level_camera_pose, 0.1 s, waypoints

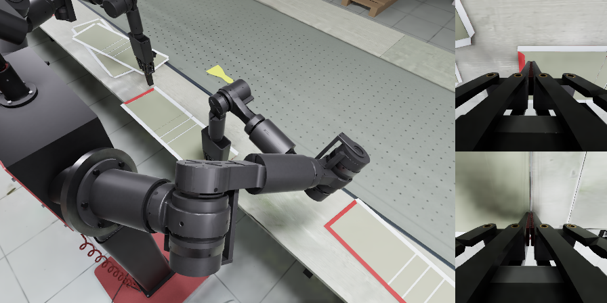R -46 875 569, -6 100 7, 69 10 -72, 1. L -337 823 1006, -1 100 -1, 69 0 -72, 0. Camera 893, 0 80 60, 100 0 0
R488719392494600507569510428001 L416706502499600499569500428000

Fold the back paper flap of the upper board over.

R489719391493600505569508428000 L430711495499600500568501427000
